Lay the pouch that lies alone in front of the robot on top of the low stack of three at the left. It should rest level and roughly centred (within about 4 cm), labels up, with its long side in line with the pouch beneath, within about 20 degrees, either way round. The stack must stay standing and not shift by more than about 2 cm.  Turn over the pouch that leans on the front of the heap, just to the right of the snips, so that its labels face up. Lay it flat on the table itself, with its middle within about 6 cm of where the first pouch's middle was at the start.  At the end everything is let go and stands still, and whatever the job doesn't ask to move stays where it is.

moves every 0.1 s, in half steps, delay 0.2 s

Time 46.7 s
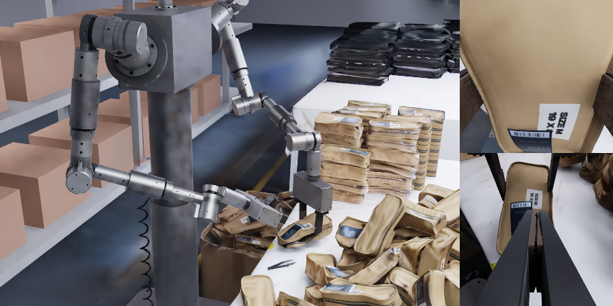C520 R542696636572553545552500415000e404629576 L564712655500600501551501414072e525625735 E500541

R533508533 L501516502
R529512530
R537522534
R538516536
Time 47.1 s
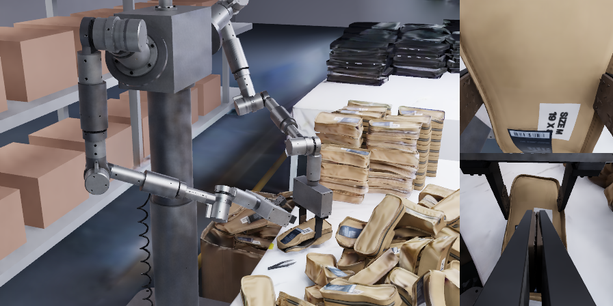C520 R550700644572553545552500415000e413631581 L564716654500600500551501414072e526624735 E500541

R531514527 Le515496507
R519508517e530504494 Le516496509
R517510511
R512514511
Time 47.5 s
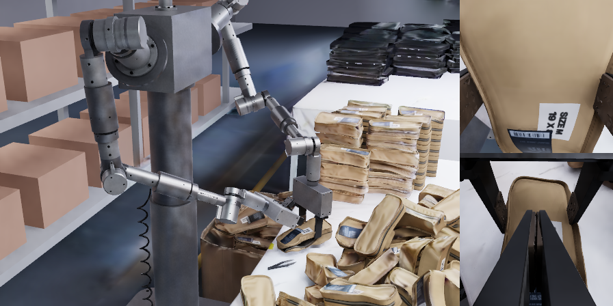C520 R556704650572553544552501415000e422632583 L564716654500600500551500414072e527624736 E500541

R513514506
R511512507
R508508506
R506506504
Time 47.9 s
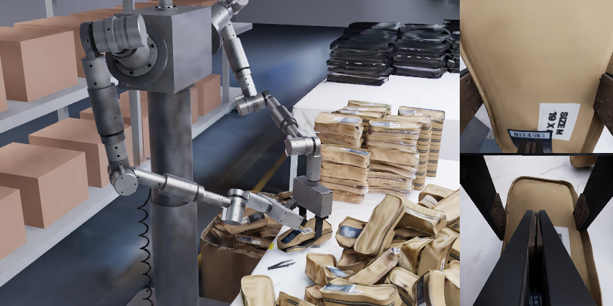C520 R560706652572553545552501415000e427633581 L564716654500600500552500414072e528624736 E500541

R507506502 Le513496506
R508508504 Le515496506
R508506504
R505504502
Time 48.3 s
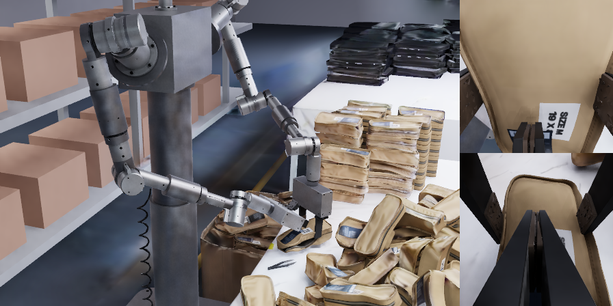C520 R561708653572553545552500415000e430633580 L564716654500600500552500414072e529623736 E500541

hold
hold
hold
hold
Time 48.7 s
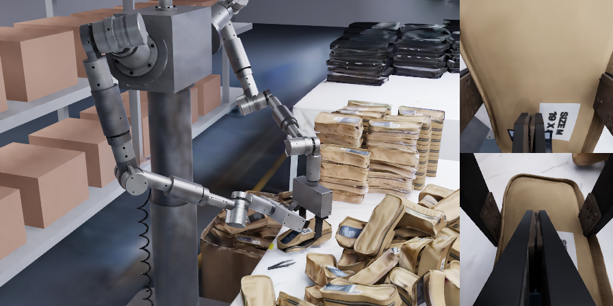C520 R561708654572553545552500415000e432633580 L564716654500600500552500415072e529623736 E500541

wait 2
R500504500 L500504500
R500508500 L502508499499502498490
R500508500 L500508500
R500500500 L500500500
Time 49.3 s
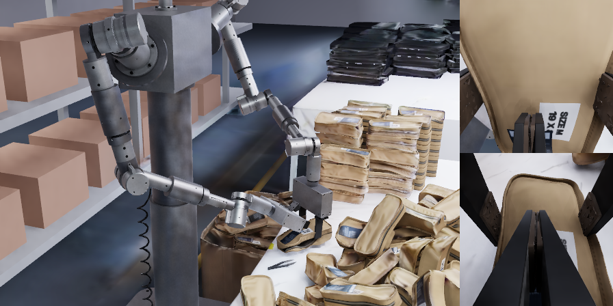C520 R561709654572553545552501415000e432633579 L564716654500600500550500414072e530623736 E500541

R500500500 L500500500
hold
hold
R500502500 L500500500500500500514
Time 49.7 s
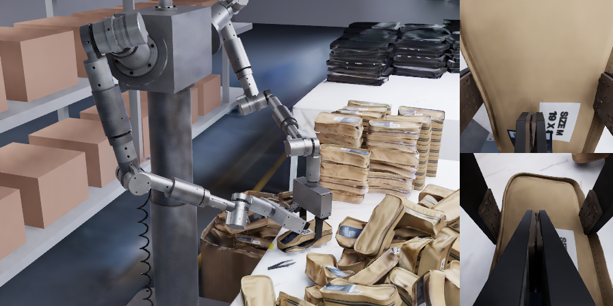C520 R561710654572553545552500415000e433633578 L564717654501600500550500414072e530623737 E500541

R500504500 L500500500500500500507
L500486500
L500472500
L500462500
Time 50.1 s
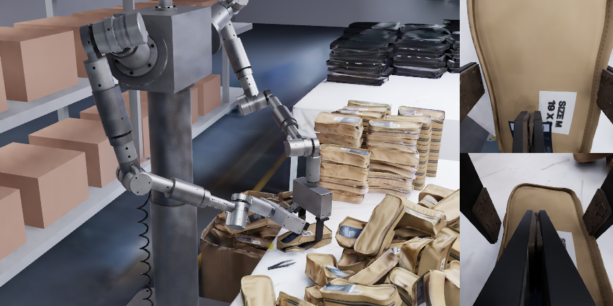C520 R561710654572553545552500415000e434633578 L564716654501600500551500414081e530623737 E500541

L500456500
L500446500
L500436500
R494490496 L498432505
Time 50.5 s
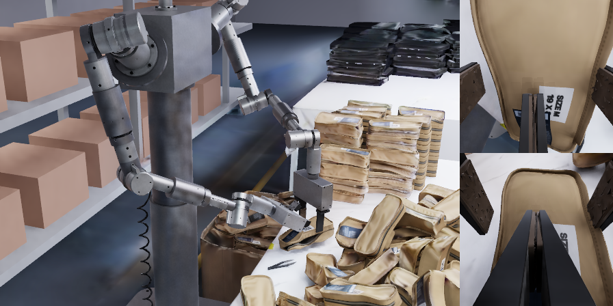C520 R562710654573552544552500415000e433633578 L564707655501600500551500414080e530623739 E500541

R489478493 L496432512
R489480493 L495444510
R469464485500500500540 L488438521
R450442473500500500540 L481424532
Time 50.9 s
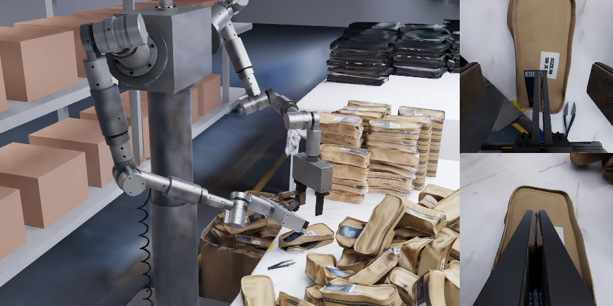C520 R561708652573553544552500415000e428633580 L563694655501600500551500414080e531623741 E500541

R436442461501502502540 L476430542
R430444456501502502540 L473440550
R447466470500500500527e436486486 L479464539
R473484484500500500506e470494481 L489484518
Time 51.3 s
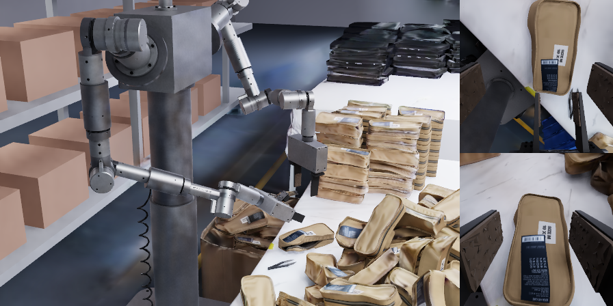C520 R550696647573552545552500415061e413630584 L559680662501600500551499414080e530625746 E500541

R483492489 L494492513
R487494492 L495494510
R490494495 L494494508
R490496495 L496494506
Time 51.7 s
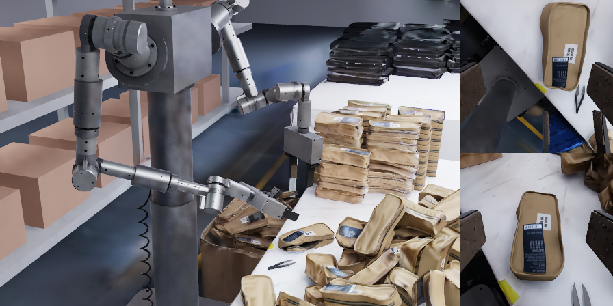C520 R544692642573553544552500414077e404629582 L556676667500600500551500414080e529626750 E500541

R492496496 L496496506
R492496496 L496496508
R492494494 L496496508
R495496498 L498496505
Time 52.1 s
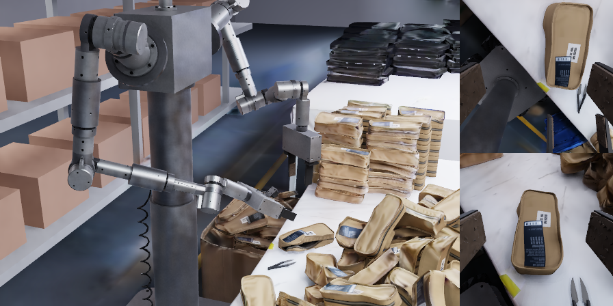C520 R542691641573553544552500414077e402628582 L555675669500600500551500414080e528626751 E500541

hold
hold
hold
hold
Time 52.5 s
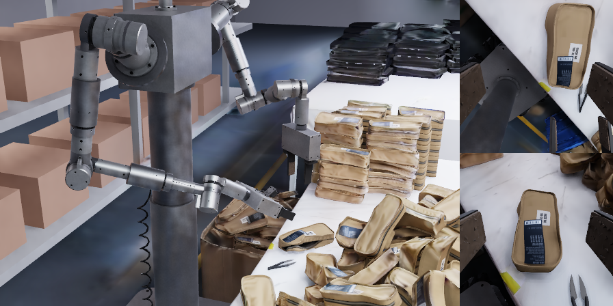C520 R542690641573553544552500414077e401628581 L555674669500600500551500414080e528626751 E500541

hold
hold
hold
hold
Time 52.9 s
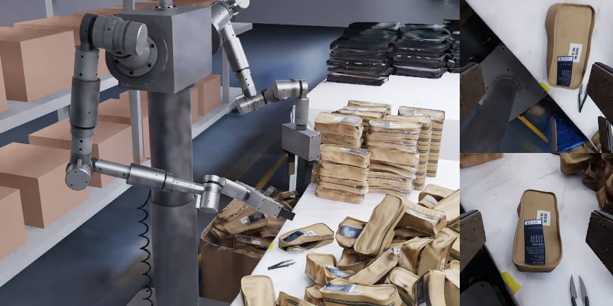C520 R542690641573553544552500414077e401628581 L555674669500600500551500414080e528626751 E500541

hold
hold
hold
hold
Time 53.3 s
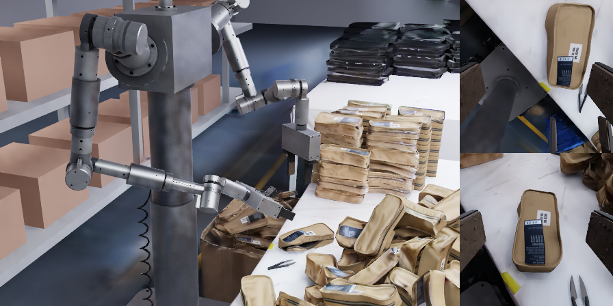C520 R542690641573553544552500414077e401628581 L555674669500600500551500414080e528626751 E500541

hold
hold
hold
hold
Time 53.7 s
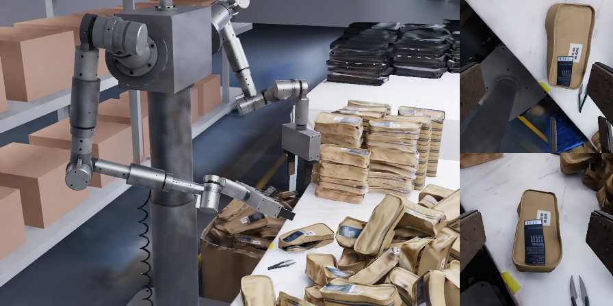C520 R542690641573553544552500414077e401628581 L555674669500600500551500414080e528626751 E500541

done
